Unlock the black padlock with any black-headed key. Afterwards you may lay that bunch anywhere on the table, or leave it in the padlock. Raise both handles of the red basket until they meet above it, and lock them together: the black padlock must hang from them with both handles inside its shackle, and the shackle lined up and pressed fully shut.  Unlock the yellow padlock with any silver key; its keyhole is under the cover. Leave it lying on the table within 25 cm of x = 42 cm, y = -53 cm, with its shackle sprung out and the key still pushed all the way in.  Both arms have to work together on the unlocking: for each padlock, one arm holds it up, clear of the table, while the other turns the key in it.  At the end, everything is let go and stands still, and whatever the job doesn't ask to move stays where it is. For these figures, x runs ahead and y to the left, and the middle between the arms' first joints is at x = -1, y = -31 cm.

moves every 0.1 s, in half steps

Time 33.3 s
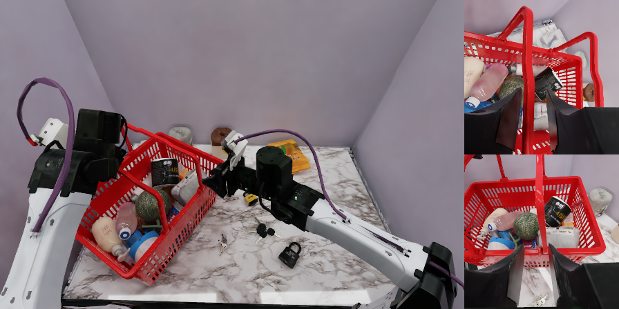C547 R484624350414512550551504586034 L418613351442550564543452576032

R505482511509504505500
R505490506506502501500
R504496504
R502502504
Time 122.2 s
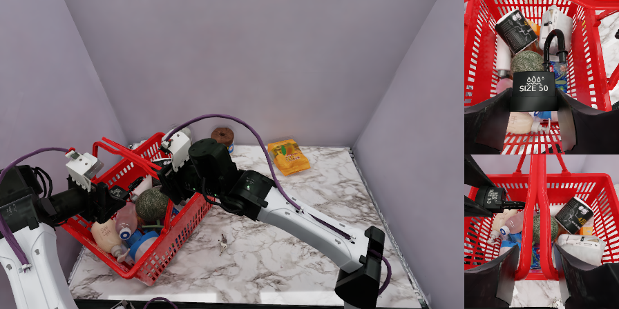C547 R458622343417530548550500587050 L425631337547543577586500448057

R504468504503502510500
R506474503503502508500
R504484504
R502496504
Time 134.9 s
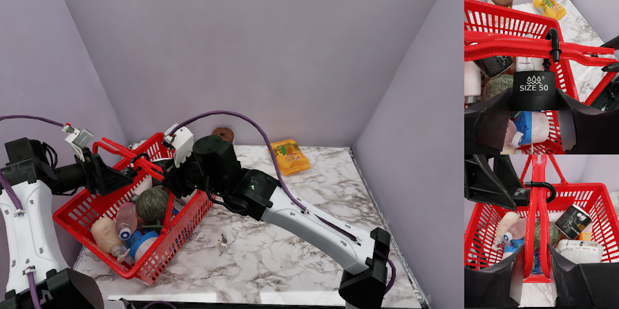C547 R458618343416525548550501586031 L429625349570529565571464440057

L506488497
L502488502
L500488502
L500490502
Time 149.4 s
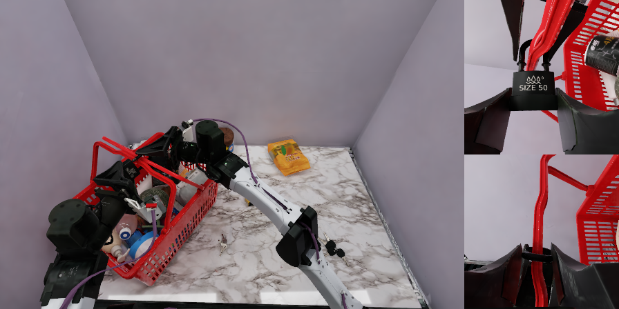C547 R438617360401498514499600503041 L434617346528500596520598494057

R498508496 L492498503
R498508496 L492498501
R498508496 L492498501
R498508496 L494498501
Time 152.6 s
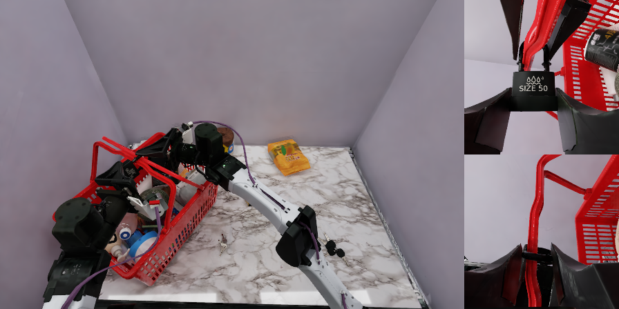C547 R437619361401497516497600503041 L433619347523502597520598493057

R477496456 L518478502508508501490
R479498456500494496490 L520476502508510503490
R481498456500494496490 L522476500508512503490
R481496456500494496490 L524476499511512505490
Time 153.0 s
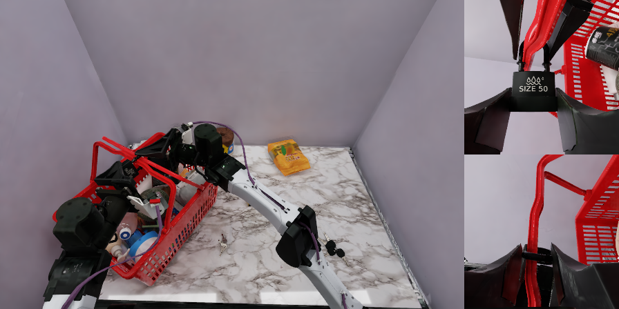C547 R437619361402497517497600503041 L432619348521502598520598494057

R481498456500494496490 L524476499511512505490
R481498456500492496490 L524476499511512507490
R481498456500492496490 L522476500511512507490
R483496458500492496490 L520478498511512507490
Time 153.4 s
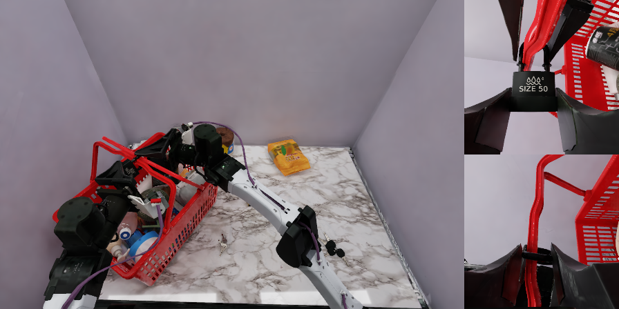C547 R437619361402497518497600502041 L432619348521502598520598494057

R483498460500492496490 L520480498511512507490
R483498460500492498490 L520480498511512507490
R483496458500490498490 L520484498511510507490
R485498455502490498490 L520484498511510507490
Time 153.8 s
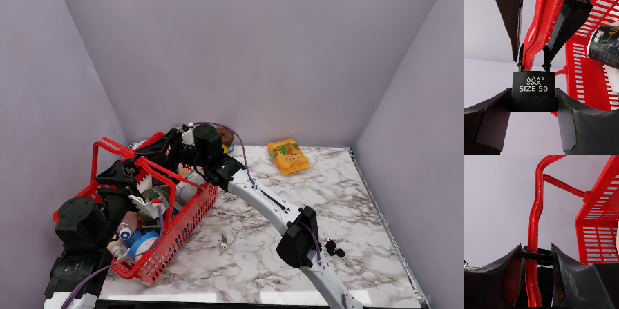C547 R437619361402498520498600501041 L433619348521501598517598495057

R485498455502488498490 L520486498511510505490
R485496455504488498490 L518486496510510503490
R485496459504488500490 L516486496508508503490
R491496469504490500490 L511486495508506503490
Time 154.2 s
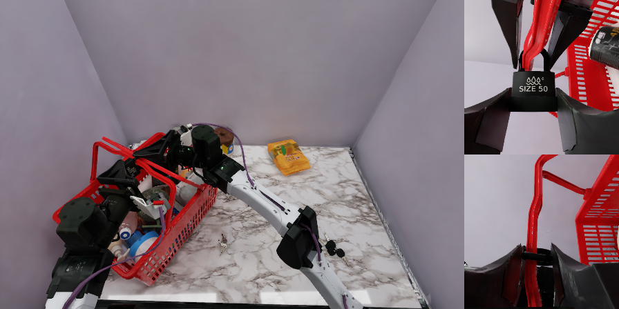C547 R436619360402498519499600501041 L433619349522500598516599496057

R491496469504490500490 L514486496508506503490
R491496469504490500490 L513486494509506505490
R491496469502490500490 L512486497509506505490
R491496471502490500490 L512486497509506505490
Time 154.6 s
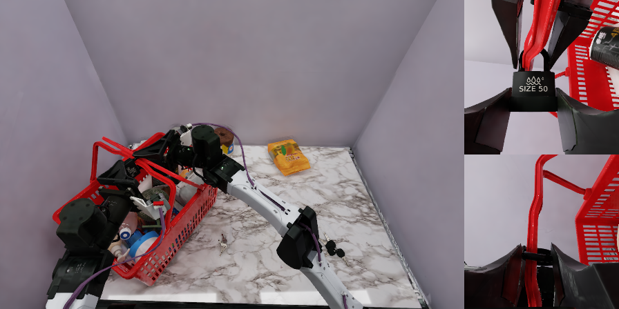C547 R436619359402498519499600502041 L433619348522499597516599497057

R491498471502490500490 L512486497509506505490
R491496471502490500490 L512486497507506505490
R491496471500490500490 L512486497507506505490
R491496471500490500490 L512486497507506505490
R491496471500490500490 L512486497507506505490
R491496471500490500490 L512486497507506505490
R491498471500490500490 L512486497507506505490
R491498471500490500490 L512488499507506505490
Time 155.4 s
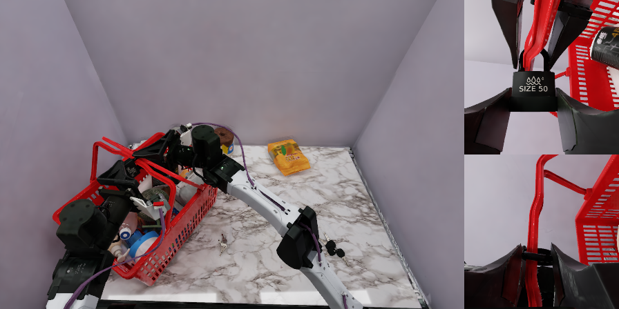C547 R436619359402498519498600502041 L433619348522499597515599498057

R491498471500490498490 L512488499507506505490
R491500471500490498490 L512488499506506503490
R491500471500490498490 L512488499504506504490
R491500471500490498490 L512488499504506504490
R491500471500490498490 L512488499504506504490
R491500471500490498490 L512488499504506504490
R491500471500490498490 L512488499504506504490
R491500473500490498490 L512488499504506504490
R495498476500490498490 L510488497504506504490
R498498482500490498490 L508490495504506504490
R502498486500490498490 L507490493504506504490
R505498491500490498490 L505490493504506504490
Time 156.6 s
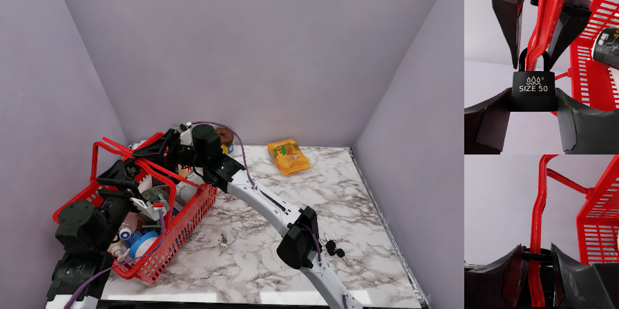C547 R436618359402497518498600504041 L434618348523497597515599499057

R508502497498492498490 L503494494502504504490
R511504505496492498490 L501498494
R511508507496492498490
R513508511496494498490 L498502496
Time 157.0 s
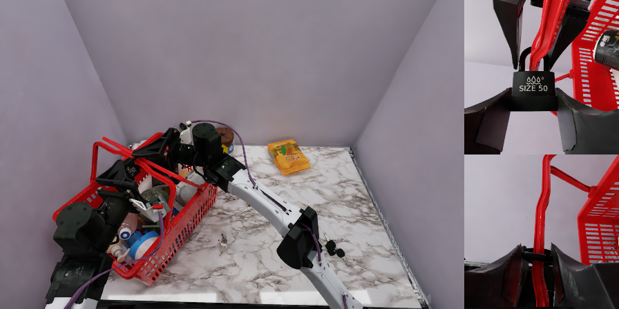C547 R437617358401497516498600505041 L434617347525496597515599500057

R516510516496494498490 L494504497
R514510519496494498490 L494504497
R514510519496496498490 L492504497
R512510519496496498490 L490504497
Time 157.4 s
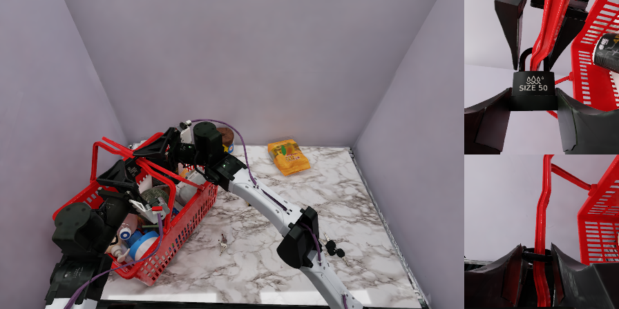C547 R437616358401497515498600505041 L435616346527496596514599500057

R510512519 L488506499
R510512519 L486506500
R510510519 L486506500498494502490
R508510519 L486506500498494502490
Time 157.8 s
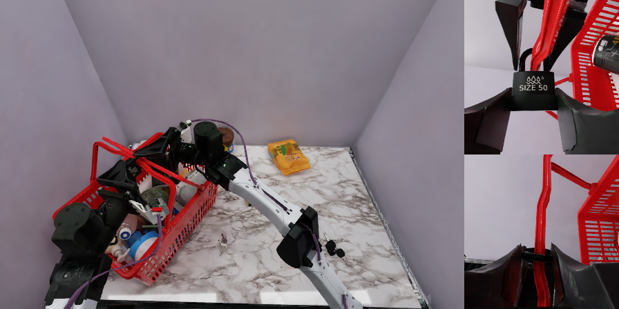C547 R437616358401497514498600505041 L436616346529496596514599500057

R508510517 L484506500498492502490
R508510517 L484506500498492502490
R508510517496504498490 L484506502498492500490
R506510517496504498490 L484506502498492500490
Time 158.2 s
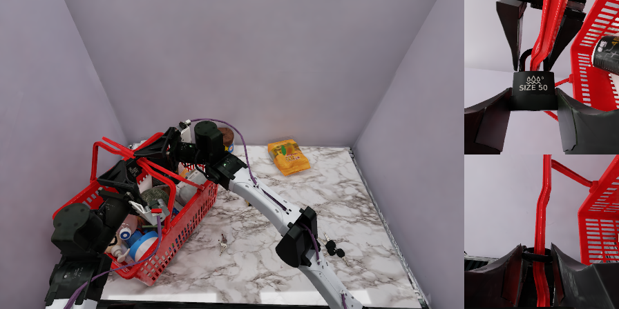C547 R438617358401497511497600504041 L436617346530496595514599500057

R504510518496506498490 L486504502498492500490
R504508516496504498490 L486502502498492500490
R501506512496504498490 L486502502498492500490
R501506512 L488502501500492500490
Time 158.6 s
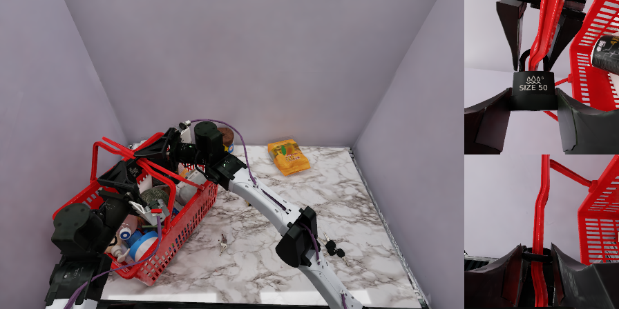C547 R437617358401497511497600504041 L436617346530496595514599500057

R503504512 L488502501500492500490
R503504510 L490500501500494500490
R503504510 L490500501500494500490
R503504510 L490500501500494500490
R503500510 L490498501500494500490
R503500508 L490496501502494500490
R503500508 L492496501
R503500508 L492496501
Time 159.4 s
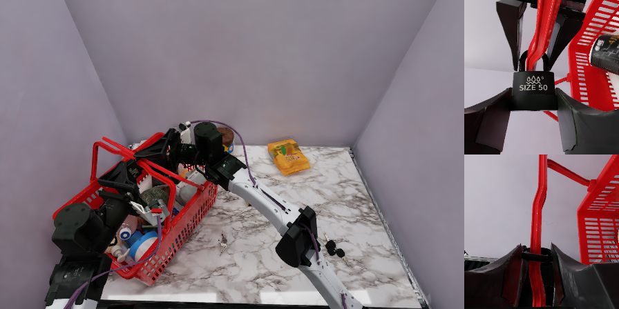C547 R437618358401497511498600503041 L436618346529497596514599499057

R503500508 L492496501
R503500506 L492496501
R503498506 L492496501
R503498506 L492496501
R503498506 L492496501
R503496506 L492496501
R503496506 L492496501
R503496506 L494496499
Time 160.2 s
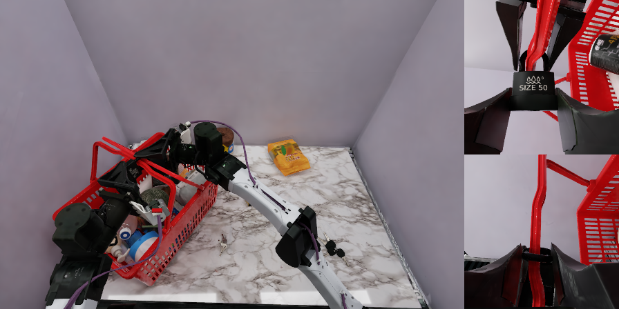C547 R437618358401498511498600502041 L436618346529497596514599499057

R502496504502502500514 L494496499
R502496504502502500505 L494494499
R502494504 L496492498
R502482498513500507494 L512492497501508494490
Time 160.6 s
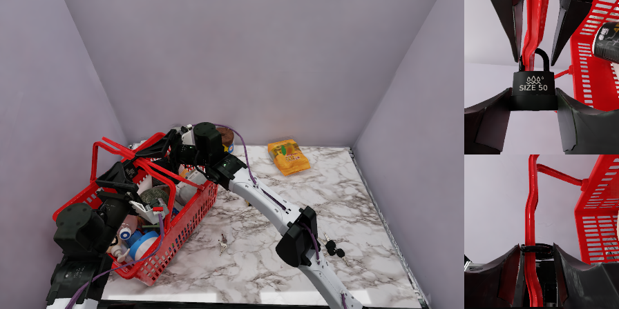C547 R438620359401502513501600495046 L433618347523498597510600500057

R502482496515498506500 L516490496501510492490
R499484492517498506500 L518492496501512492490
R497484488515496506500 L522492498501514494490
R494484487515496506513 L522492498501512494490
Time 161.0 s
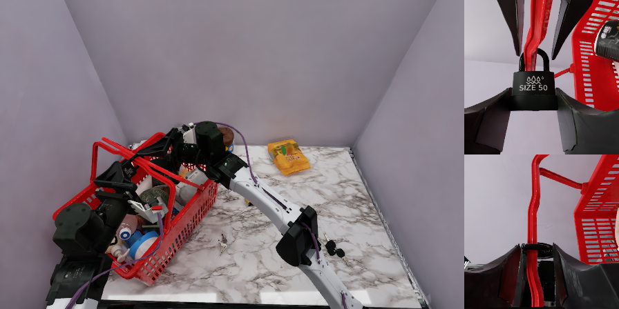C547 R438619360401501514501600498047 L432618347522497598511599501057

R494486487511496505513 L522494498500512496490
R495488489507496505509 L518496498500510496490
R497488488505496506500 L514500498498508498490
R497488488503496506500 L512502499498506500490
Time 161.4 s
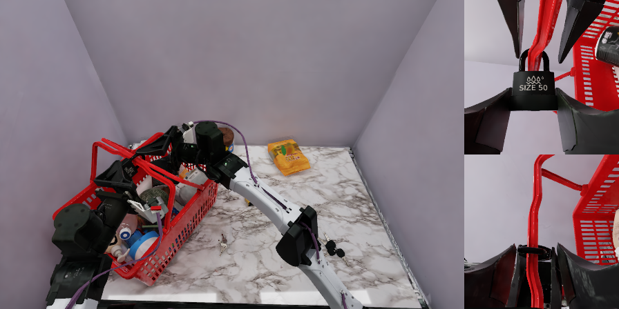C547 R438619360401500514500600501058 L433617347524495597513599502057

R497488490502496504500 L508502499
R497490490500498504512 L504502500
R497492492500498502512 L504502500
R499492494500498502509
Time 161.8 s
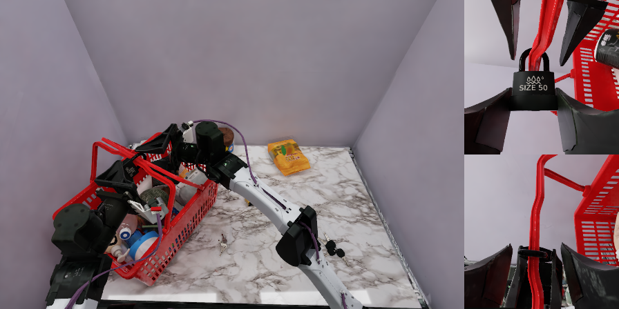C547 R438619360401499514499600503069 L434617346526495597513599501057

R500494496
R500494496
R500494496 L498504500
R500494498 L498504500
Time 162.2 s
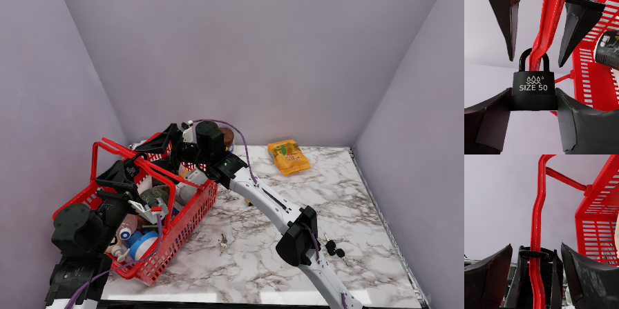C547 R438618360401498514499600503070 L434617346526496596513599501057

L498504500
R512498497 L498504500
R524504495 L498504500
R534508494 L498504500498500500506
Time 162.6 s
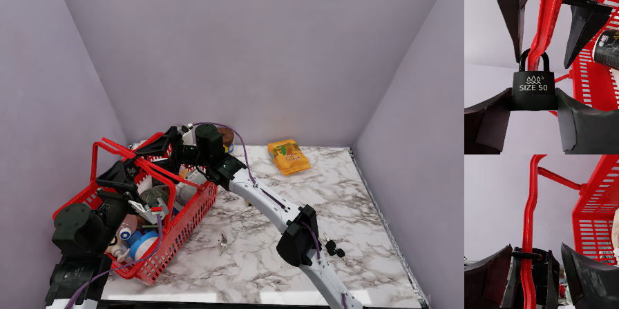C547 R438622360401500513500600500070 L434618346526497596513599499057

R549478491
R573464490506500503500 L498488500504500500514
R594466496506500503500 L494490501
R595466502507500505500 L492494501
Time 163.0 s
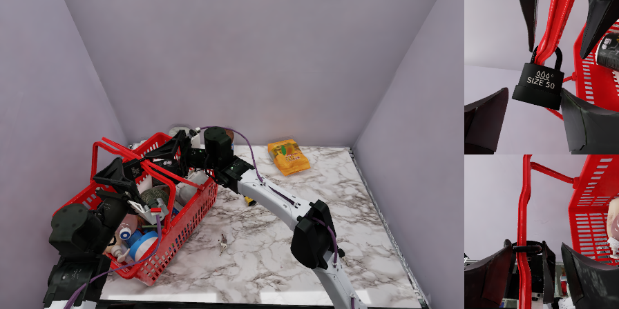C547 R446624359401502513502600497070 L435614345528494596513599503070

R601462505509500505500 L494516505
R601458503511500509500 L497526508492498499500
R596458495511498507500 L497528508492498499500
R571450490513498509500 L497528508492498499508
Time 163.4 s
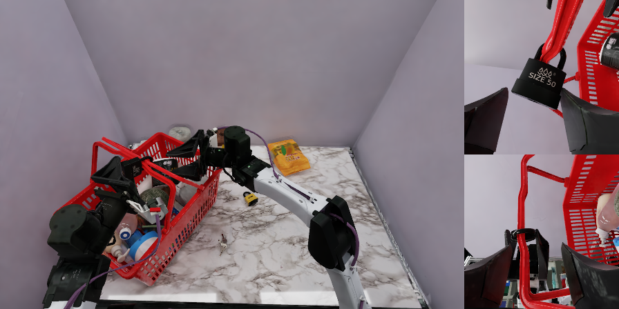C547 R458626363401503514503600496070 L435614345527493596513599504071

R547444487513498509500 L499526506492500499508
R526450481513498509500 L499526506492500501506
R518462482509498505500 L501524506492500501500
R518468484507500505500 L500524504492500501500
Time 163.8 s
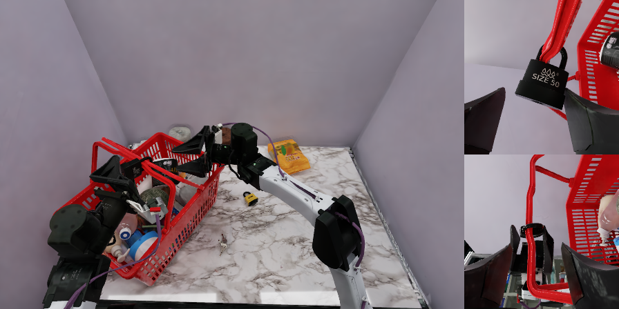C547 R461623363401501513500600499070 L435614345527493596513599504078

R516468484506500503500 L500522504494500501500
R517468486506500503500 L500524502
R511470489506500503500 L500528502
R506484495 L500526500
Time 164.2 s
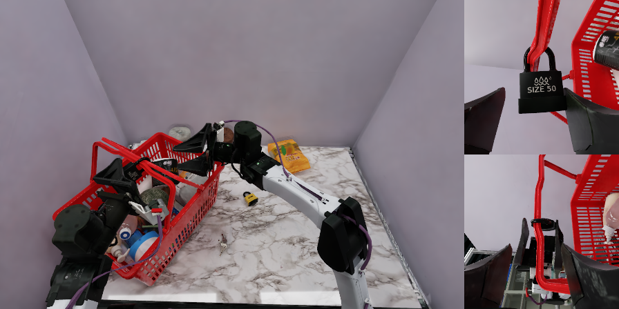C547 R463618361401498513498600501070 L434618346527496596513599501078

L500520498
R496516504 L494510487
R497520506 L489506477
R495520507 L485504471
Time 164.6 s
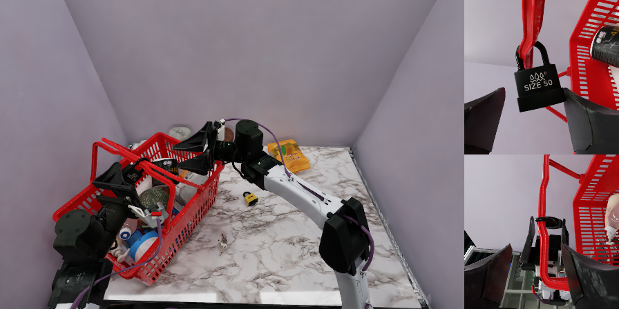C547 R463617360401497513498600503070 L433619345525495597512599502078

R497516506 L487506469
R496514504 L491510469496506498500
R497514506 L493514469492508497500
R496514504 L493516469487508495500
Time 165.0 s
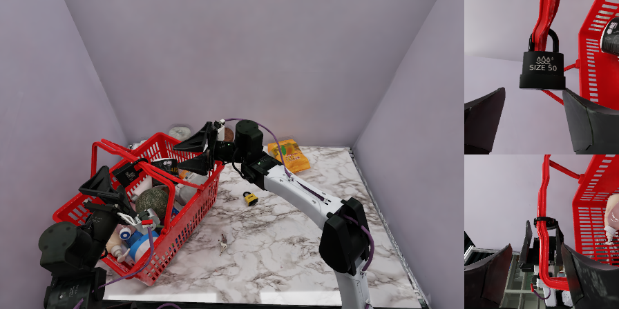C547 R463617360401497513498600503070 L429616339523490597510599508078

R496512504 L497514470487510495500
R496512504 L503512474487510493500
R496512504 L512514483487512491500
R496512504 L516510484487514491500
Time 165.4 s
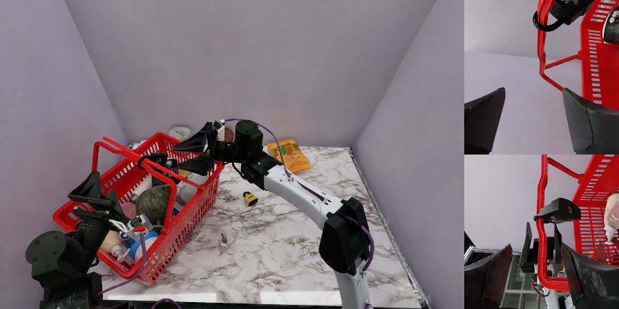C547 R463617360401498513498600503070 L426616335522491597509599508078

R496510504 L514508484489512491500
R496508504 L508504481489510491500
R498504502 L508504479489510489500
L510504479489510489500
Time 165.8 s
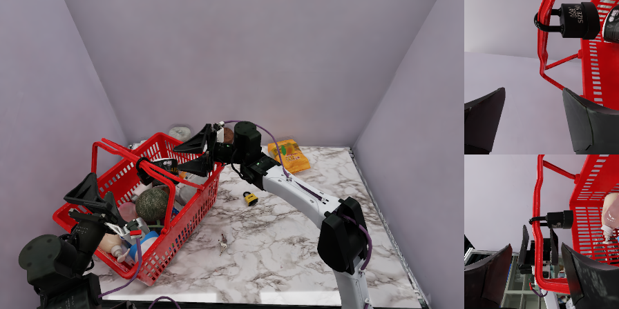C547 R463619361401499513499600501070 L424615333522491597508599508078

R502492498 L512506485489510489500
R502492498 L517510490489512487500
R502492498 L517512494489510487500
R502492498 L515512494489508487500
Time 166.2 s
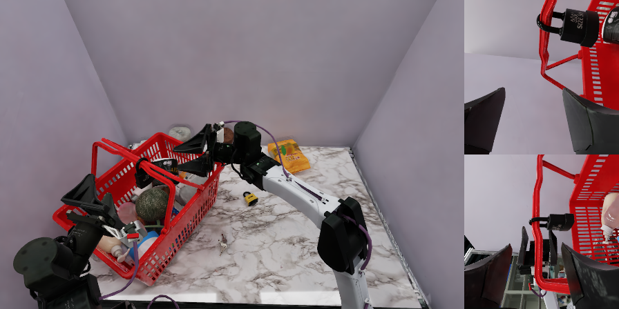C547 R463619361401499513499600501070 L425615332524491597508599507078

R502492498 L514510496489506489500
R502492498 L512510497489506489500
R502492498 L510510497491506489500
R502492498 L506514499491504491500
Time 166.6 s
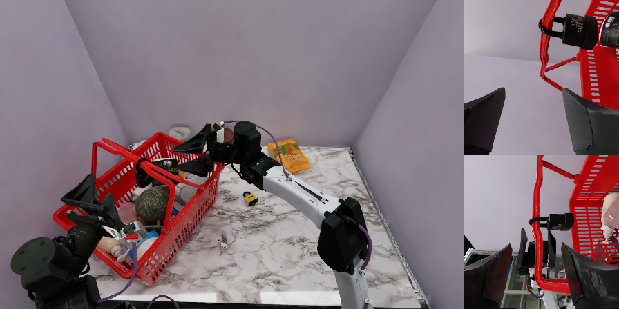C547 R463619361401499513499600501070 L426614331526492596511599505078

R502494498 L502516502493502493500
R502494500 L500512502
R502492500 L498504500
R502494498
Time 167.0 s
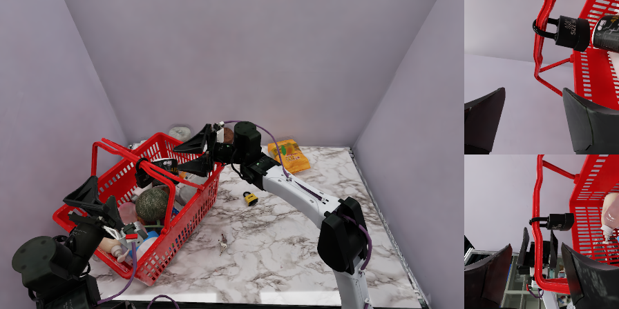C547 R463619361401499513499600501070 L426616331526494596514599502078

R500494498
R500494498
R519496508506504495500 L522494500502510496500
R538500518509506487500 L544490497501518492500
R555504524512508481500 L562486495502526486500
R570502529513508474500 L570482492502528484500
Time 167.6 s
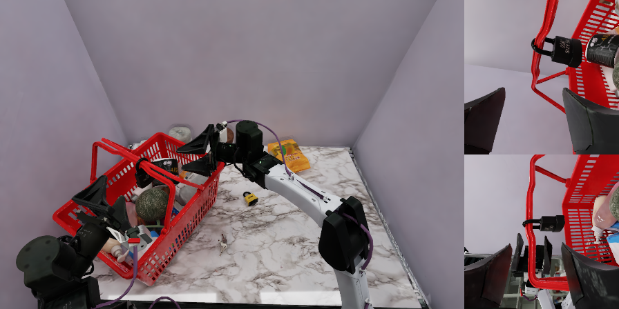C547 R466623364401505515505600503070 L433616331537494593518598500078

R577494524517508474500 L561478489502526482500
R576488514519506474500 L557478490500522480500
R581496505521504470500 L561476485497524476500
R587506505520504466500 L568474480497528474500
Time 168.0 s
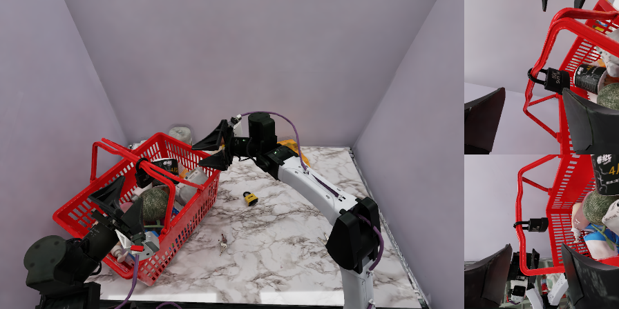C547 R477625369404516521519598510070 L445615329553491585527596493078

R568506501515500472500 L545478485498518478500
R570518500515502468500 L540484483493518477500
R572528500514502466500 L544484483491520475500
R558522494511500473500 L537484486494516481500
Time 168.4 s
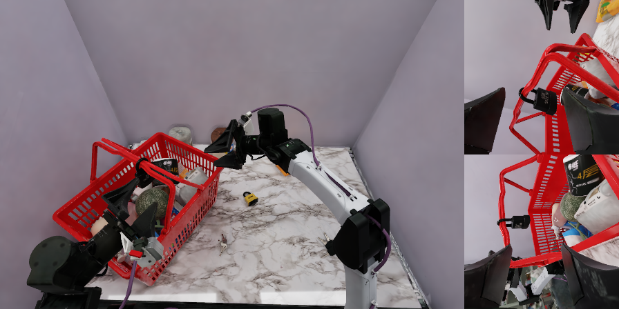C547 R486629371407529524533593516070 L454615326564490576535592483078

R564526499515502468500 L546484481492520479500
R569528503518502466500 L544486481487520475500
R575542504520502460500 L554492478481524472495
R579552505519502458500 L562498475477528470495
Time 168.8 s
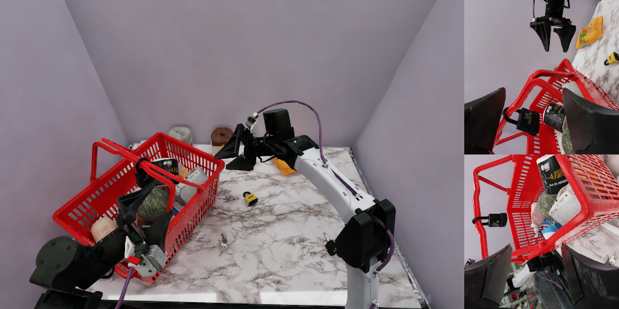C547 R494636373413541527547586521070 L464615322574489566540586469075

R575562508519502456500 L558506478471524473495
R571568508519500454500 L556512482467522473500
R565574507519498452495 L555524486461520478500
R561582507517498452495 L555532488458518481500
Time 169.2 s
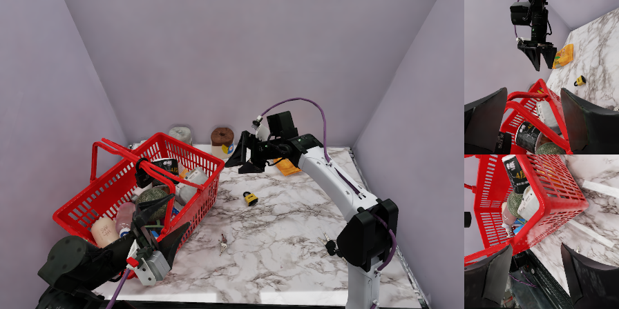C547 R503646375423555532563572529068 L474617316584490553542575449073

R547564505510498463500 L534526498468510485500
R545576507508498463500 L538536496464508488500
R547590509506498459500 L542544493461510490500
R539580508502500466500 L536542496467506494500
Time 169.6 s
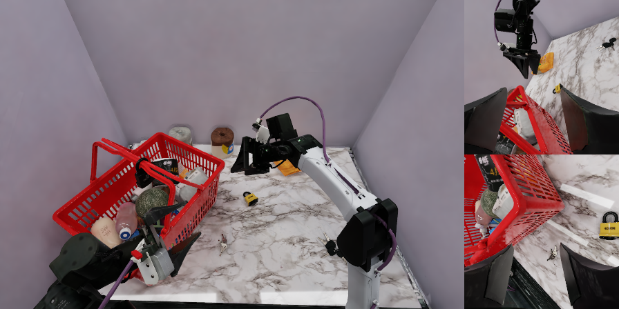C547 R507652377431563536573559536066 L481620313588493546540563434073

R539596508500498462500 L542558493462508498500
R539608510500498460500 L544570493458506501500
R533600506496498464500 L536562494466504502500
R533614504496498462500 L537572492462504504500
